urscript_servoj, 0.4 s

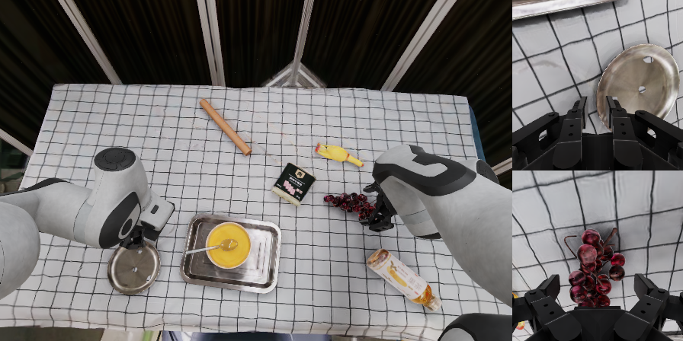R joints -1 18 -13 -137 45 145 3, 471 -330 46, 7 33 -94, -98 19 0, 85. L joints 19 12 -19 -148 15 141 51, 363 260 34, -29 10 -95, -90 30 31, 22. Camera 250 -26 858, 36 0 -93, 4 -100 2
servoj([-0.0140, 0.3100, -0.2343, -2.3957, 0.7840, 2.5332, 0.0534]) # right
rq_move(0) # right
servoj([0.3294, 0.2018, -0.3253, -2.5843, 0.2602, 2.4604, 0.8831]) # left
rq_move(188) # left

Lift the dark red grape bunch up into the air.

servoj([-0.0216, 0.3349, -0.2214, -2.3856, 0.8080, 2.5398, 0.0340]) # right
rq_move(120) # right
servoj([0.3293, 0.0944, -0.3484, -2.5728, 0.1729, 2.3486, 0.9503]) # left
rq_move(155) # left
